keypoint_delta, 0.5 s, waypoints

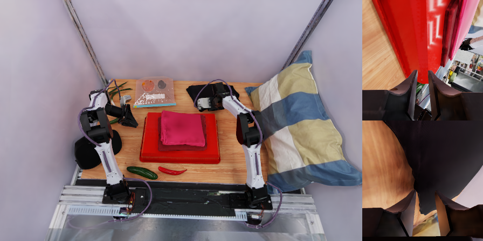R 244 967 729, -7 87 49, -13 -49 86, 33. L -240 888 530, 84 55 0, 55 -84 -7, 19. Camera 995, 1 85 53, 100 -1 0

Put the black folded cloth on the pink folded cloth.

R501504498501504494500500502 L500501500498502500503495500
